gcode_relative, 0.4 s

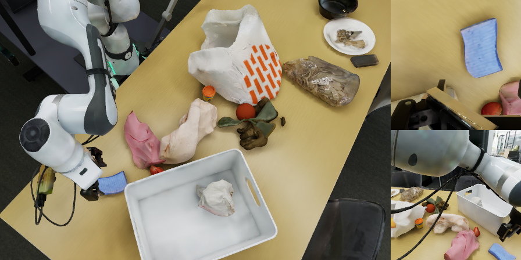R 463 -445 127, 9 10 -99, -70 71 1, 88. Camera 859 -461 1012, -30 34 -89, 75 66 0

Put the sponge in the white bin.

G91 G1 X-9.5 Y-1.2 Z-19.6 A0.3 B0.0 C2.7 S88.1
